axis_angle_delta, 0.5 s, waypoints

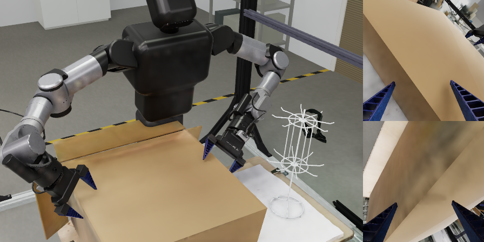R 331 -464 299, 2 52 -86, -62 68 40, 102. L 330 20 269, 46 -82 -35, -58 -57 57, 103. Camera 1421 -718 1223, -76 41 -50, 48 88 0

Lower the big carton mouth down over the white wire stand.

right position: 0.4 0.9 -1.0; rotation: -0.76 -0.65 0.05 0.7; gripper: 10.3
left position: 0.4 -1.3 -0.9; rotation: 0.42 -0.81 -0.42 0.5
